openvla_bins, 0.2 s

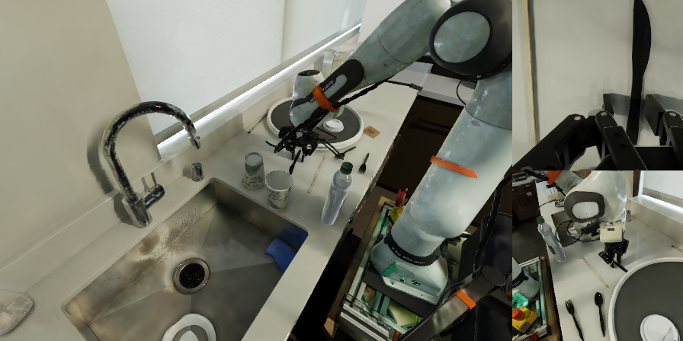R 169 -51 989, 2 73 68, -92 -25 30, 36. Camera 824, 0 -73 -68

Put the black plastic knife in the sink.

129 129 128 127 129 128 103
